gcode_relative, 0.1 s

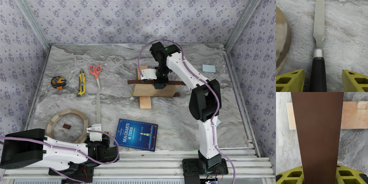R 377 -97 126, 0 13 -99, 100 5 0, 22. L 151 191 28, 78 6 -62, 11 -99 4, 44. Camera -144 3 971, 49 0 -87, 0 -100 0

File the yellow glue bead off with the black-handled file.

T1 G91 G1 X0.0 Y0.0 Z0.0 A0.0 B0.0 C0.0 S0.0
T2 G91 G1 X0.1 Y1.1 Z-2.7 A0.5 B0.3 C0.1 S44.4
